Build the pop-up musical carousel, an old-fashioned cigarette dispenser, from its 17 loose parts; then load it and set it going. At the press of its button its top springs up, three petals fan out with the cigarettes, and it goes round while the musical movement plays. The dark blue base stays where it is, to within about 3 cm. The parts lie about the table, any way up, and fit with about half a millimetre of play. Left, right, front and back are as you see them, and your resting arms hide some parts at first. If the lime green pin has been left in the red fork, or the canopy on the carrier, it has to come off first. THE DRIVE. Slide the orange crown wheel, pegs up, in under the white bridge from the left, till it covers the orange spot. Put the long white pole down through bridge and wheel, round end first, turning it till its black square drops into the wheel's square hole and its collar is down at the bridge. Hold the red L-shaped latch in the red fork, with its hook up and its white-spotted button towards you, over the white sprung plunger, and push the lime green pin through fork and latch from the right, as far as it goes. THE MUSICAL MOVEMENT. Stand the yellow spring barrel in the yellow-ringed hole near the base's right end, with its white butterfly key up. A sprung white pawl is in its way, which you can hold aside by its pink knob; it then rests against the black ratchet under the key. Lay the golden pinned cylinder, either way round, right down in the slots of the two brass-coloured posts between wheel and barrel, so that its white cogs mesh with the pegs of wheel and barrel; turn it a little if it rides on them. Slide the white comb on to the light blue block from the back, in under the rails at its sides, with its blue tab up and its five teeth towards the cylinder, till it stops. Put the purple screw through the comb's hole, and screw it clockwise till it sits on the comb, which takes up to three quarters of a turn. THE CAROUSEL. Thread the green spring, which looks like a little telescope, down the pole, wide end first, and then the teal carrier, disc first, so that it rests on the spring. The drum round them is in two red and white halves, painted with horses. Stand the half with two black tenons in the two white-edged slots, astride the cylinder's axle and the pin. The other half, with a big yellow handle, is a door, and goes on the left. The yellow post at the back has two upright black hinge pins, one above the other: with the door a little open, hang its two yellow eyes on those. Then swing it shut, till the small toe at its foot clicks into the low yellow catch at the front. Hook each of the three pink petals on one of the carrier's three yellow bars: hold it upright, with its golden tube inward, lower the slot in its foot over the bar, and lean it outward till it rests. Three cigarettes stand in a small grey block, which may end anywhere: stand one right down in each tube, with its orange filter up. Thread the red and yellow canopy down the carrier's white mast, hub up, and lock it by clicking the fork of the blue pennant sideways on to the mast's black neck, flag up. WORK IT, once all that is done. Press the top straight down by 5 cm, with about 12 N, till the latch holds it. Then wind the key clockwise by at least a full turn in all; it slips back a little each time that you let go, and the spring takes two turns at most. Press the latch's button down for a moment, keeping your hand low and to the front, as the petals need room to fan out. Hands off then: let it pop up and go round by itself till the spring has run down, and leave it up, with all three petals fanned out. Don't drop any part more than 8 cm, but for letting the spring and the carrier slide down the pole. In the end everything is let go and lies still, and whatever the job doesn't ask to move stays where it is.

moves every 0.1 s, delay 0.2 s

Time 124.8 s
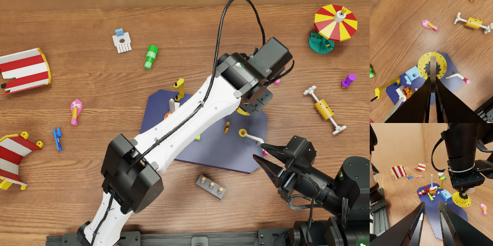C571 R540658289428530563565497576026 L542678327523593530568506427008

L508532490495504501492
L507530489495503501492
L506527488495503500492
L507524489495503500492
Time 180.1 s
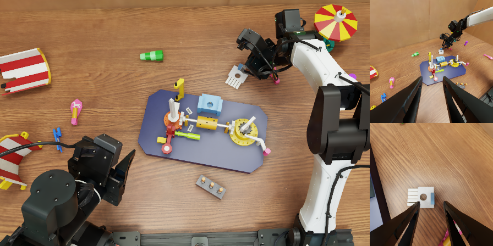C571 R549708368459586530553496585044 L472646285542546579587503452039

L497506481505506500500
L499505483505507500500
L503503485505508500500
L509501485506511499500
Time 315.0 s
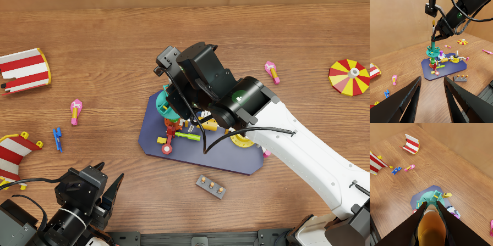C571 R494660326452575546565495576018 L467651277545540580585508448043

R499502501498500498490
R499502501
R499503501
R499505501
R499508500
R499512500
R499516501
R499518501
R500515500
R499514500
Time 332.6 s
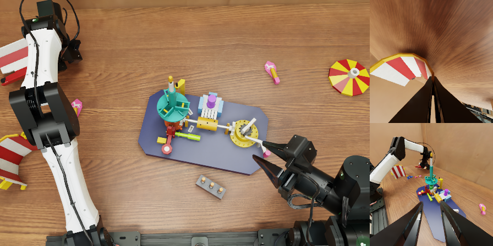C571 R540657289428530563565496576033 L394707367443582504537530412004

hold
L500503498
L500503498
L500503498
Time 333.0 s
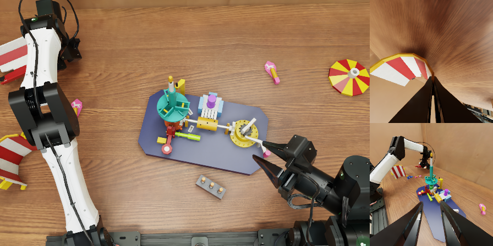C571 R540657289428530563565496576033 L394706367443582505537531412004

L500503498
L500503498
L500503498
L500503498
L500502499
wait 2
L499492499
L500483499
L496467496
L492451497503500499496
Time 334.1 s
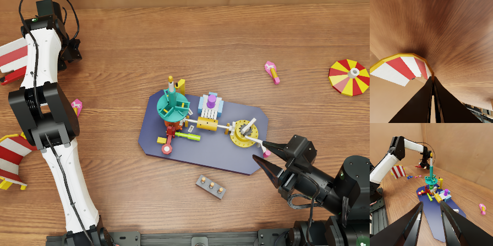C571 R540657289428530563565496576033 L395706365444583502538528412004

L486439490505501498496
L482431484507502496496
L487429479508504494496
L495432477508505492496
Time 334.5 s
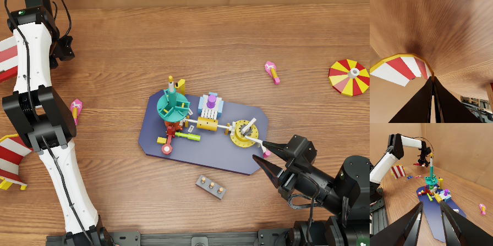C571 R540657289428530563565496576033 L390692361445583501540528413004

L523445488510509488496
L546458500512512484496
L556475509511513482496
L561486513509513482496
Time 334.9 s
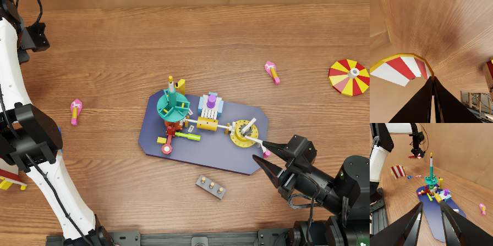C571 R540657289428530563565496576033 L389668353450586514540537416004

L561494514508512483496
L546500510504508487496
L544497510505507487496
L546493510506507487496
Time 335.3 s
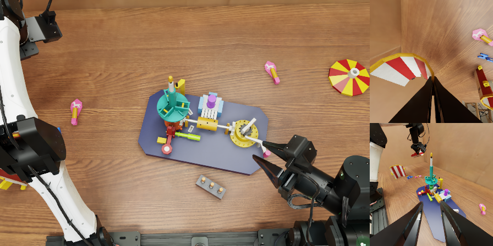C571 R540657289428530563565496576033 L404663356463589526536539416004

L553488510508508486496
L545489507506507488496
L546490506506507487496
L548493506505507486496
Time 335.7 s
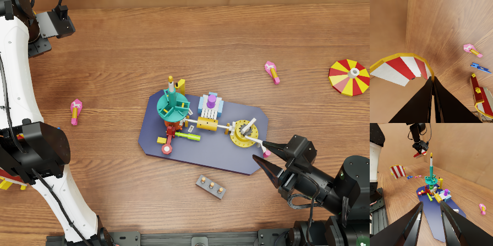C571 R540657289428530563565496576033 L414659357472590533536542416004

L555492506505508485496
L547495506504508487496
L547494504504508487496
L549493502504508486496
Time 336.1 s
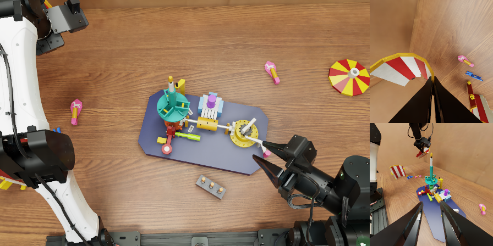C571 R540657289428530563565496576033 L425656359482590539536543417004

L555491502504508485496
L547493503504507487496
L547492502503508486496
L549492500503508485496
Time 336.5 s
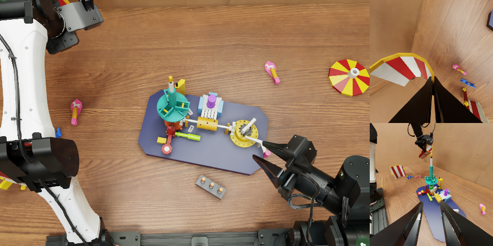C571 R540657289428530563565496576033 L435653358492590543536543417004

L556490499503509484496
L548491498503508487496
L548490497502508486496
L549491495502508485496
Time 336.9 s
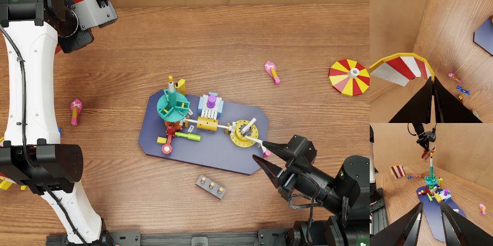C571 R540657289428530563565496576033 L446650358503589546536542417004

L556490494502510484496
L547491495501509487496
L547490493501509486496
L549489492500509485496
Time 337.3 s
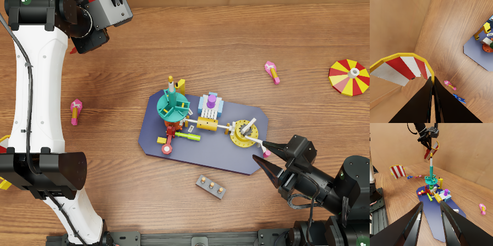C571 R540657289428530563565496576033 L457647356513587548536541416004

L556487489500510484496
L547489491500509486496
L546487488500510486496
L547487485500510485496
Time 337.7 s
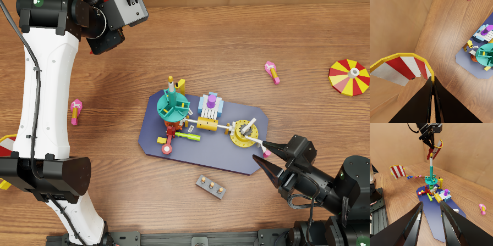C571 R540657289428530563565496576033 L468645354524585547535538414004

L554486482499511483496
L546489485499510486496
L545489484498510486496
L546490481497511485496
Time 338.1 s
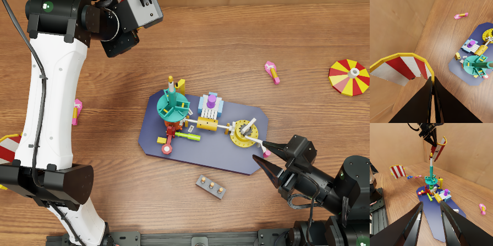C571 R540657289428530563565496576033 L478641350535581547534535413004

L553488477496513484496
L544490481497511486496
L543489478497511486496
L543488475496512485496
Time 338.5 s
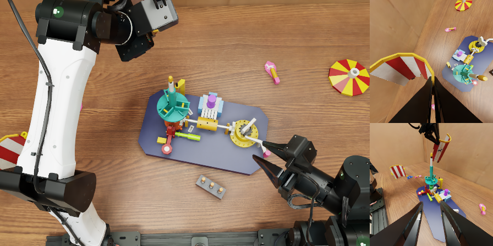C571 R540657289428530563565496576033 L488638345545578543531531410004

L549487470495514484496
L541489476496512486496
L540490473495512486496
L540490470494513485496
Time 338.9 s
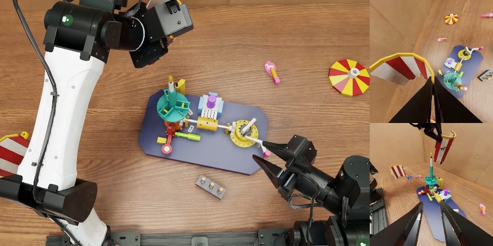C571 R540657289428530563565496576033 L496635339556574538528527408004

L545488464493515484496
L537489471494513486496
L535490468493514486496
L536492464492515485496
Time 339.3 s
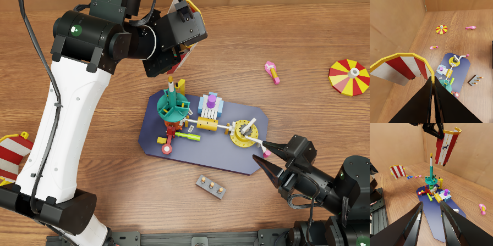C571 R540657289428530563565496576033 L505632331565569531523521405004

L538493460491517485496
L532501456491518484496
L523511455490518483496
L517512462491516486496
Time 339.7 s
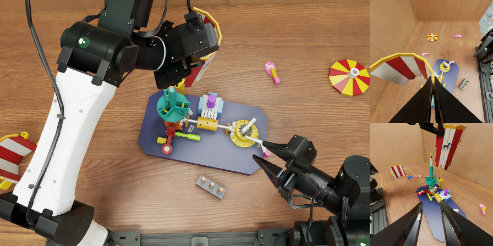C571 R540657289428530563565496576033 L511631323574563521516514402004

L508517472492513489496
L500523482496510491496
L494530484497509492496
L490533487498508493496
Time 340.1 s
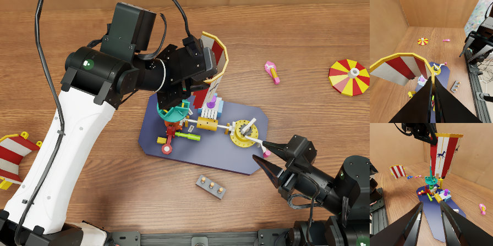C571 R540657289428530563565496576033 L511639314580559511509507401004

L491532486498508493496
L493529486499508493496
L495526488500508493496
L498522490500508493496
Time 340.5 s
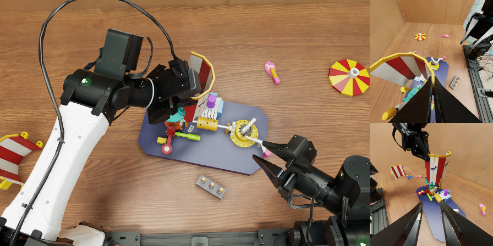C571 R540657289428530563565496576033 L505653312581558510509504401004

L502513492500508493496
L504510494500507493496
L506508496500507492496
L505510495499506493496
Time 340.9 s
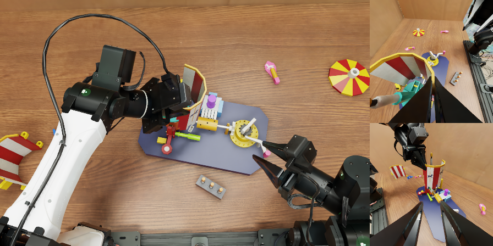C571 R540657289428530563565496576033 L502660311581558509508506400004

L505508495498506493496
L506507495498506494496
L506505496498506493496
L506506496498506493496
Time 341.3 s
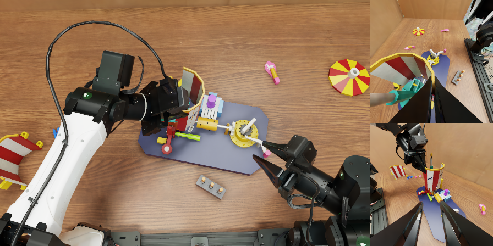C571 R540657289428530563565496576033 L502664311581557510508506400004

L506507496498506494496
L507507496498506494496
L507505496498506494496
L507503496497506494496
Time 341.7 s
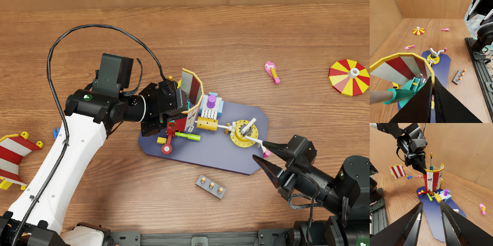C571 R540657289428530563565496576033 L501666312582557510507507401004

L507502496497506494496
L508501496497506494496
L508501496497505494496
L508501496496505494496
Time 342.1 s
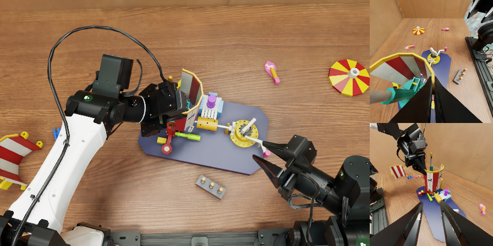C571 R540657289428530563565496576033 L501667312582557510507508401004

L507501497497505494496
L506500497497504495496
L504498498499503497496
L502498498
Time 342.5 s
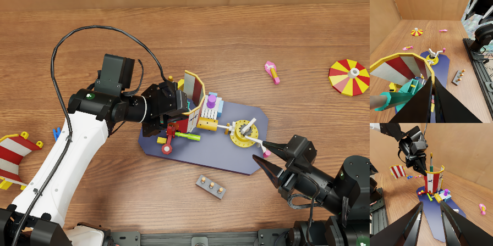C571 R540657289428530563565496576033 L502667311584554506504505400004

hold
hold
hold
hold
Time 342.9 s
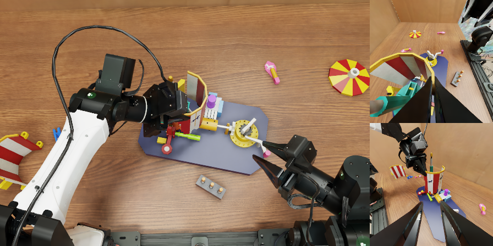C571 R540657289428530563565496576033 L503667311585552504502504400004

L496501501
L492502501
L489502502500500500496
L489501502
L489503502
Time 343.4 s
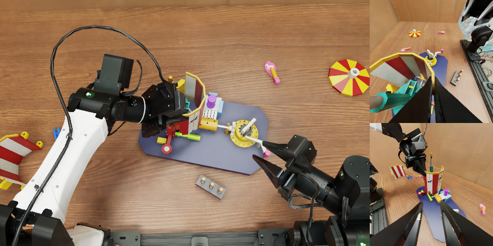C571 R540657289428530563565496576033 L501668311585553504503503400004

L489505502502502499496
L491507502
L494509501
L497511500
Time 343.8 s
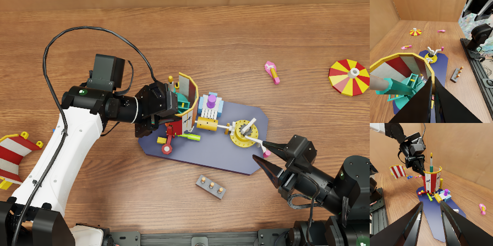C571 R540657289428530563565496576033 L497670311585553504502503400004

L498515499
L499518500
L499517500
L499514500
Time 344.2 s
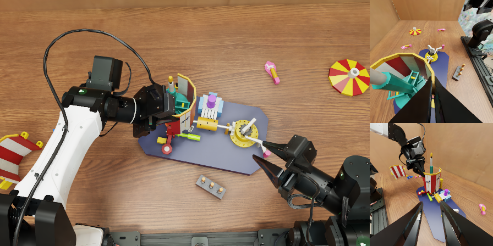C571 R540657289428530563565496576033 L497673312585552503501505400004

L499510499
L499509499
L499510500
L499511500
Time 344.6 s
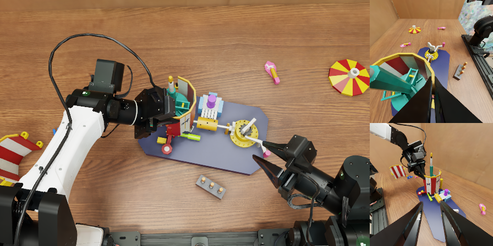C571 R540657289428530563565496576033 L497676312585552503501505400004

L499512499
L499509499
L499506499
L499504499
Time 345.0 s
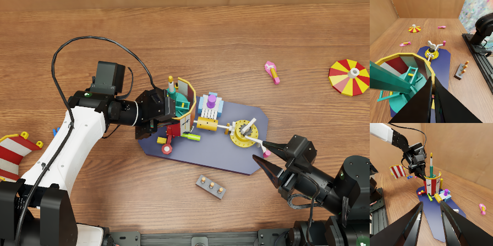C571 R540657289428530563565496576033 L497679312585552503501505400004

L499504499
L499504499
L499503499
hold
